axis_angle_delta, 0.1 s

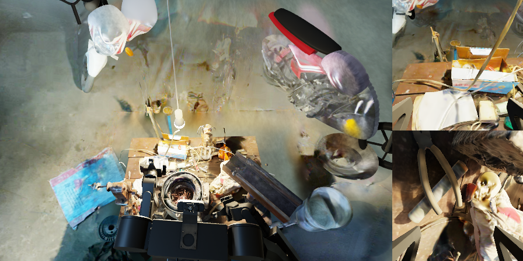R 237 -180 148, 39 21 -90, 82 36 44, 78. L 438 242 245, 92 3 -38, 3 -100 -3, 99. Camera -107 -27 1446, 54 3 -84, 7 -100 1

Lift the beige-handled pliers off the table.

right position: 0.1 0.4 -1.5; rotation: -0.85 -0.01 0.52 3.0
left position: 0.1 0.0 0.2
